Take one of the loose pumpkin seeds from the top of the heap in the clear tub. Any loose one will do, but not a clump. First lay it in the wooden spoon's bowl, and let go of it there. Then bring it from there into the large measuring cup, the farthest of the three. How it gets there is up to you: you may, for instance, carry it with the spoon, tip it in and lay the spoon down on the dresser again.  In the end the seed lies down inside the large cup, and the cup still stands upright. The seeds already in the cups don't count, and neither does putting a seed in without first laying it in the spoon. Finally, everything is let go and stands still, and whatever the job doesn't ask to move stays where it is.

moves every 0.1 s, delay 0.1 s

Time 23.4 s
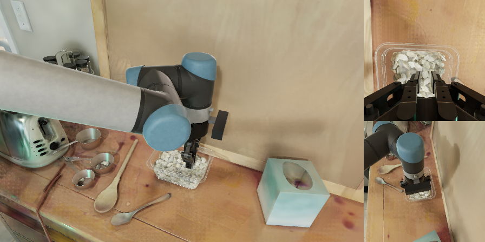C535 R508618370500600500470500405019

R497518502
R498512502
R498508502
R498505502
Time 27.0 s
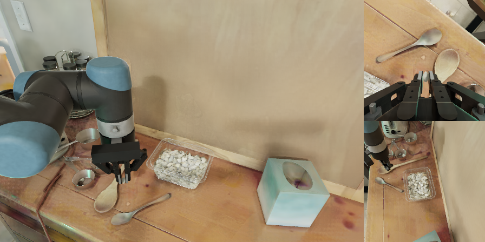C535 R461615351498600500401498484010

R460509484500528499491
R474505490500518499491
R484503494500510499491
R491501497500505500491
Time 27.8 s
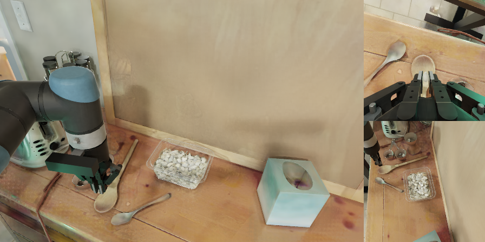C535 R449618346499600500401499514010

hold
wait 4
R501506500
R502512500
R502521500
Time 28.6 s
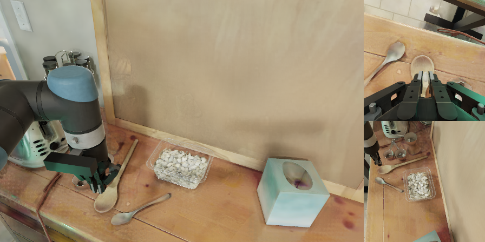C535 R449618346499600500401499514010

R503529500
R503530500
R503529500
R502524500
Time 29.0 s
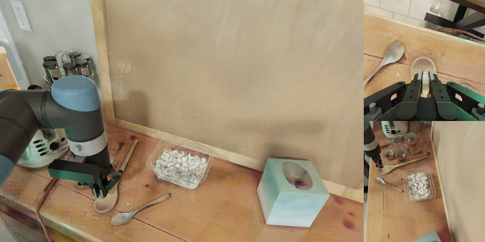C535 R449624346499600500401499514010

R502519500
R501513500
R501508500
R501505500
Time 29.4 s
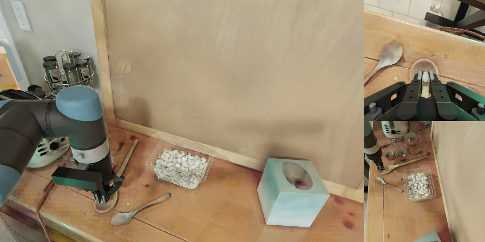C535 R450628346499600500401499514010

R501503500
R500502500
hold
hold
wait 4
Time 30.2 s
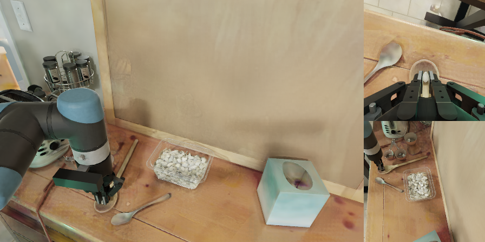C535 R450629346499600500401499514010

hold
R500499500500500499514
R500499500500500499511
R500494500500500499511
R501488500500500500511
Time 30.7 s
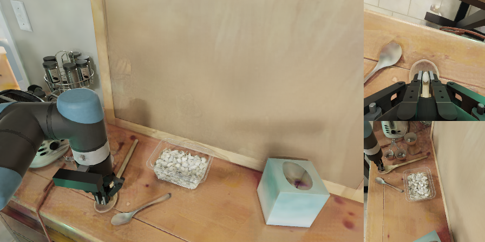C535 R450629346499600500401499514010

R502478510497500500509
R504469520494500501500
R506474535489500501500
R508482548486500501500
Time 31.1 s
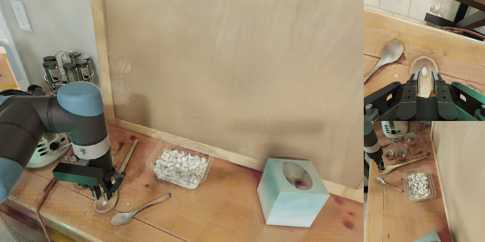C535 R450625347499600498401499514020

R508491552485500501500
R508498551485500501500
R507501542488500501500
R505502533490500501500
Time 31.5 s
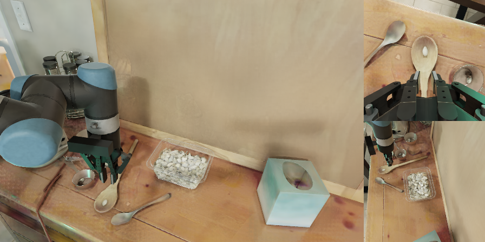C535 R452623359497599487401499514020

R504501522493500500500
R502500514496500500500
R502500508
R501499505
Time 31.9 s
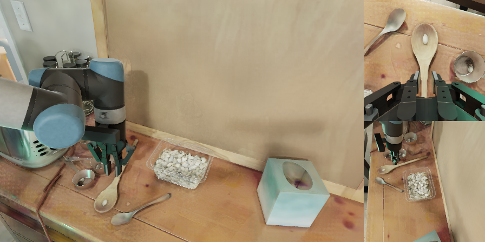C535 R453623364497598481401499514020

R501499503
R501499502
hold
hold
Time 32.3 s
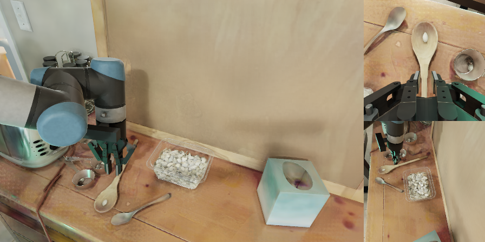C535 R453623365497598480401499514020

hold
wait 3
R500508500500500500507
R500516500500501500507
R501523500500501500507
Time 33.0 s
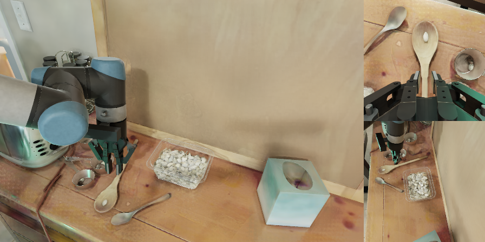C535 R453623366497598480401500514020

R500528500500501500507
R500526499
R499522499
R499515499
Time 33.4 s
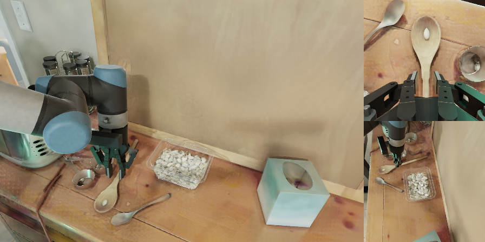C535 R453629366497598480401500515027

R499510499
R499506499
R499504499
R499503499
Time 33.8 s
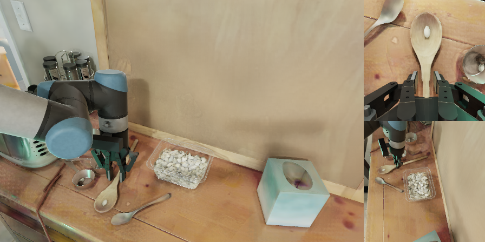C535 R454631366497598480401500515027

R499502499
R499502499
hold
hold
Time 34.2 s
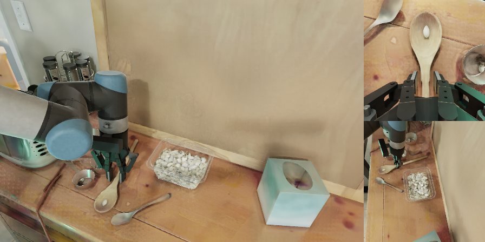C535 R453632366497598480401500515027

hold
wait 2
R500499500500500500473
R500499500500500500473
R500499500500500500473
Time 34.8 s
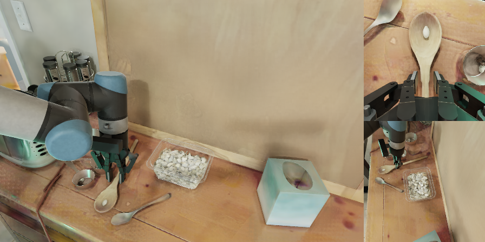C535 R453632366497598480401500515027

hold
R500499500500500500481
R500499500500500500484
R500499501500500500484
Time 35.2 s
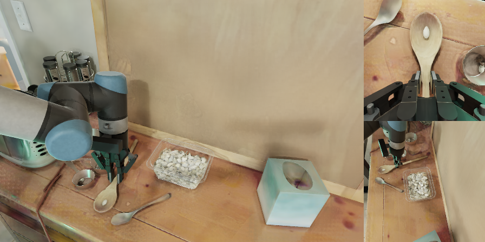C535 R453632365496598480401500515016

R500499501500500500484
R501493501
R501487500
R501473501
R501460501
R500446503501509499490
R498436505502518499490
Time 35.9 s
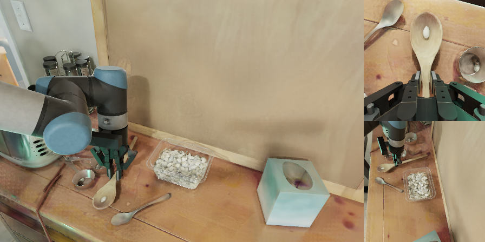C535 R453627365496598479401499515016

R496446508503531499490
R494458510503541498490
R493471512504548498490
R492481513504553497490
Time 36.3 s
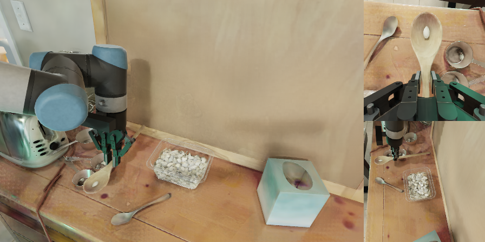C535 R452615367492598482407499536016

R492486513504555496490
R492489514503555496490
R492491515503556496490
R491493516503556495490
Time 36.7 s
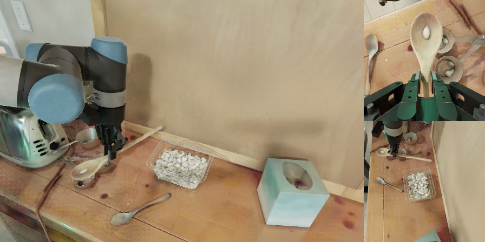C535 R450611370489599490432500573016

R490495518503556494490
R488497520502555494490
R487499522501555493490
R485500523501555493490
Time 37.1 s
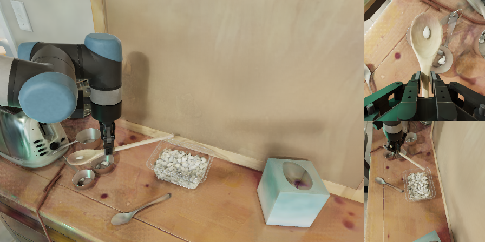C535 R448610374490599497472500596016

R485500524500555493490
R484501524500555493490
R484501524499554493490
R484501524498554493490
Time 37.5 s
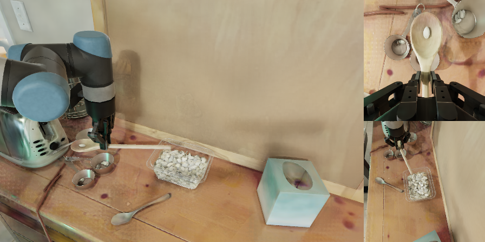C535 R445610380495600500518501598016

R486500521497549494490
R487500519497544494490
R490500515498534496490
R492501512498526497490
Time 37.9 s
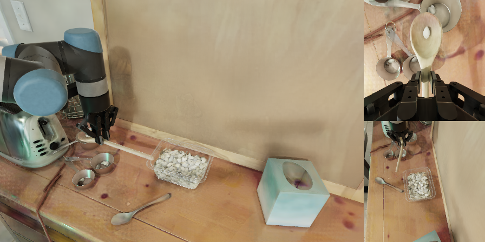C535 R441610385500600499557501582016

R495501508499517498490
R497501505499510499490
R499500503499505499490
R500500502
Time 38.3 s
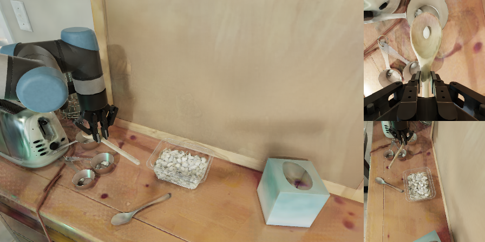C535 R440611387501600498570501571016

hold
hold
hold
hold
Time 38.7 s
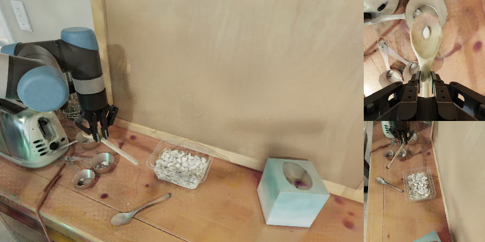C535 R439611387502600497571501570016

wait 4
R499499500499500498490
R498498501497500497490
R496497503492500492490
R494496504488500488490
R492494507484500483490
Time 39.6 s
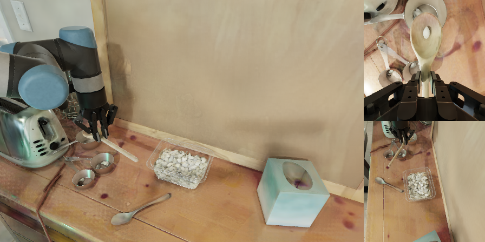C535 R439610388505600494571500570016

R490494510480500480490
R487494513478500478490
R486494515477500476490
R484495516477500476490
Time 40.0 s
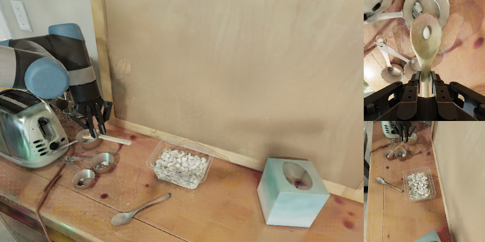C535 R437609390520596479571501570016

R484497516477500476490
R485498515479500479490
R486499514481500481490
R489500511485500485490
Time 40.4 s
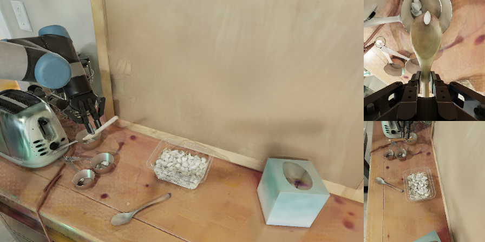C535 R433608393537584462571500570016

R492501509489500489490
R495501505493500493490
R497501503496500496490
R498501501498500498490
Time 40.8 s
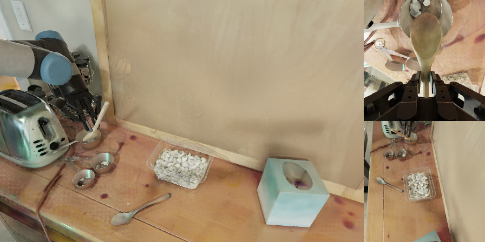C535 R431608396546576453571500570016

hold
hold
hold
hold
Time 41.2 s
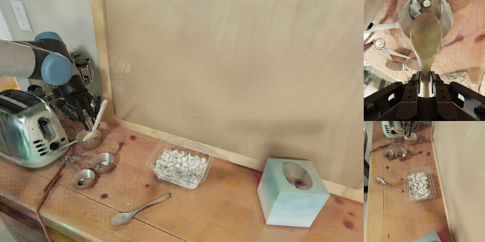C535 R431608396547574452571500570016

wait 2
R499503501501500501490
R498505502
R497508504504500504490
R497510504505500506490
R496510504507500507490
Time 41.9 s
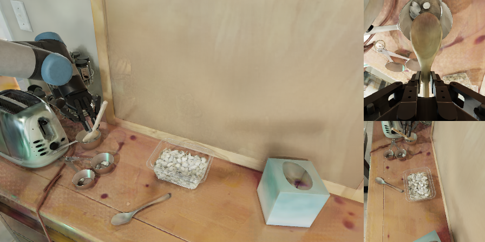C535 R430609397546575453571500570016

R497510503507500507490
R498507502506500506490
R498504501504500504490
R499502500502500502490
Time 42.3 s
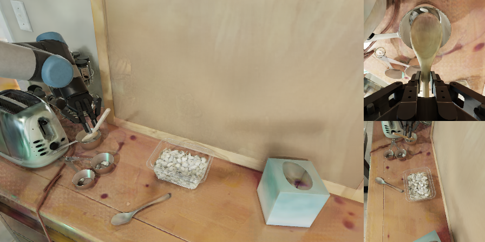C535 R430612398542580457571500570016

hold
hold
hold
hold
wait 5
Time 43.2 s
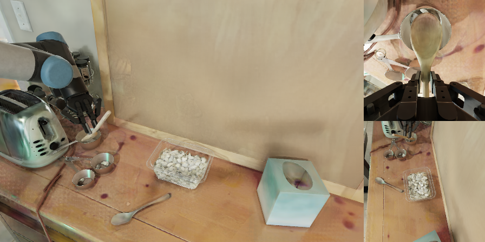C535 R429612398541581458571500570016

hold
R504497496504500504490
R508495492507500507490
R517489482515499515490
R525484473523498523490
R532482466526489529490
R536482461528479532490
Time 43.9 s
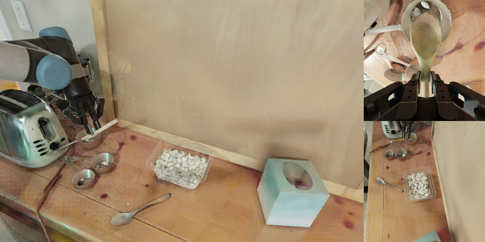C535 R433610394531589467571501570016

R532488463523466529490
R528494466518455525490
R523499470513447520490
R520503472509442517490
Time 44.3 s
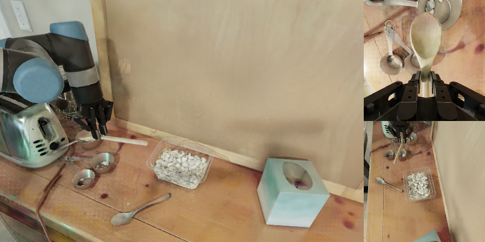C535 R441607385511599491552502586016

R518505473505440516490
R517507474503439515490
R517507474501439515490
R517507475499439514490
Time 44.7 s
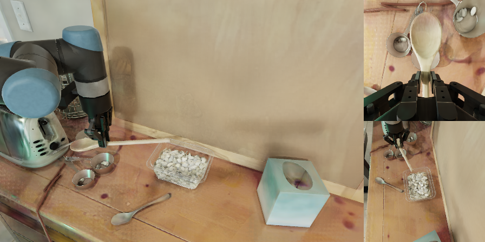C535 R445608378500600499505501600016

R516507477497438513490
R514507479496438511490
R513507481496438509490
R512507483496437507490
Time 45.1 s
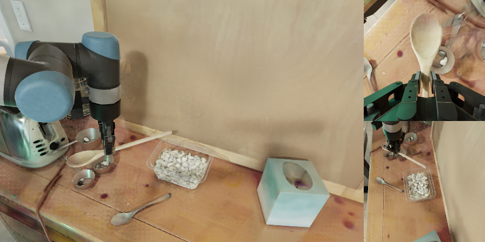C535 R448610373491600495460501592016

R512508484495437505490
R512508485495437504490
R511520487495441503490
R510533489495446502490
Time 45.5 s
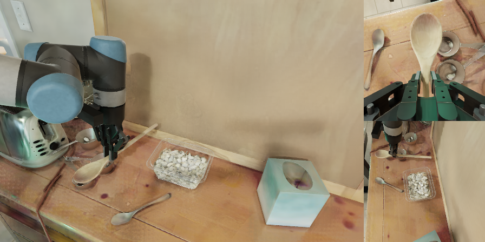C535 R451611368491599486416500554016

R507545492496460502490
R504553495497472501490
R502550497498484501490
R500545499499491501490
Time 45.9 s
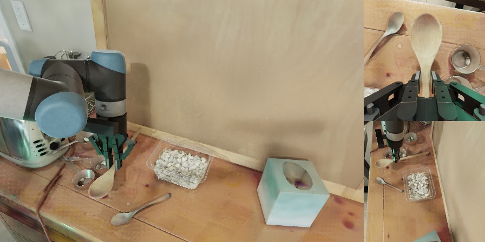C535 R453619366496598481403501522016

R499536499499496501490
R499528500
R499519500
R499512500
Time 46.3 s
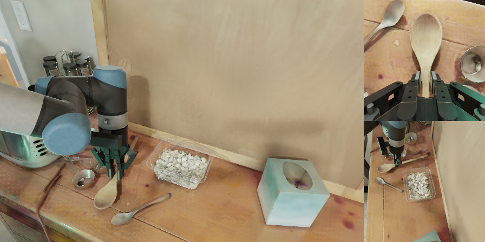C535 R454629365497598480401500515016

R499507501
R499505501
R499503501
R499502500
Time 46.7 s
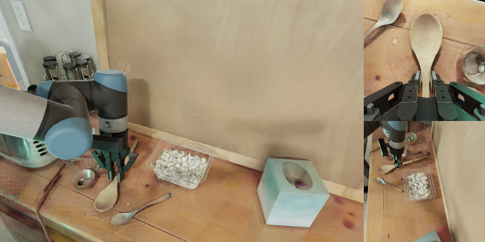C535 R454631365497598480401500515016

hold
hold
hold
hold
R500499500500500500514
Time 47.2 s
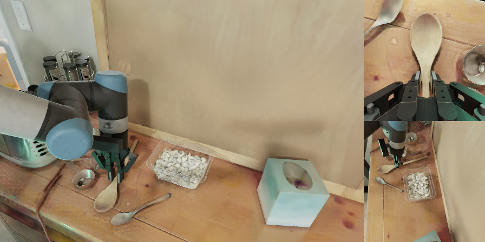C535 R453632366497598479401500515016

R500498500500500500514
R500493500500500500514
R500487500500500500514
R501470499502500499514
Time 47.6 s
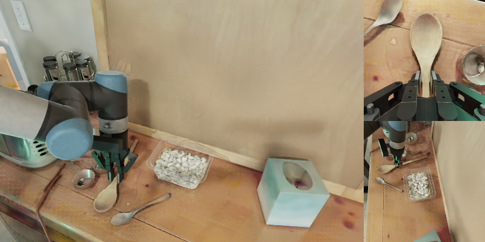C535 R453632365496598479401499515023

R501455498503500499500
R501441495507500498500
R501433492511500498500
R500435489513500498500
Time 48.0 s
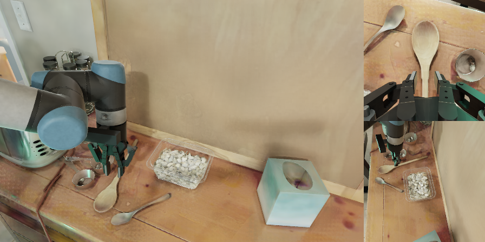C535 R453623365497598481401499515030

R500440488514500497500
R500452489512500497500
R500463491510500498500
R501475494507500498500
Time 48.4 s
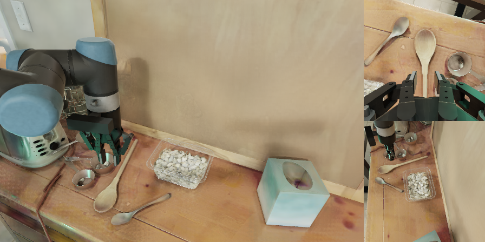C535 R452609362498600492401499515030

R501484497505500499500
R502490498
R502493499
R502495500
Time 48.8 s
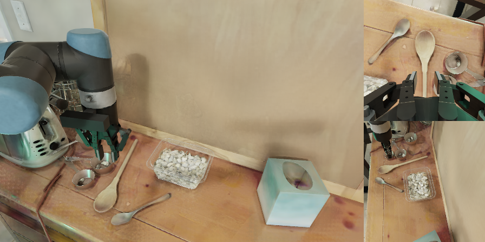C535 R452605361499600496401499515030

R502496500
R502497500
R502498500
hold
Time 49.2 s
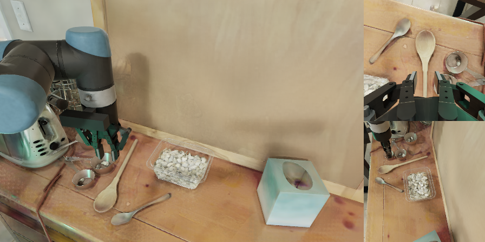C535 R452604361499600497401499515030

hold
hold
hold
hold
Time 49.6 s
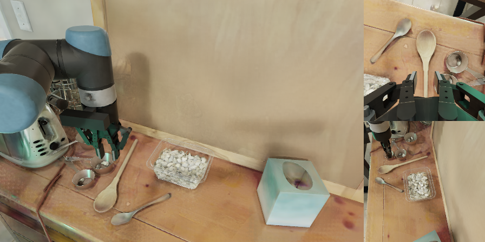C535 R453604361499600497401500515030

hold
hold
hold
hold
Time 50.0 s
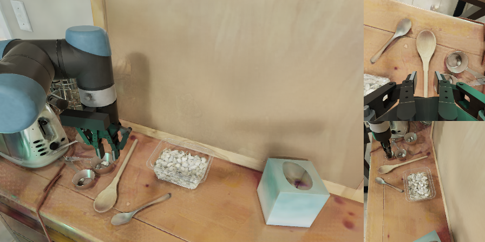C535 R453604361499600497401500515030

hold
hold
hold
hold
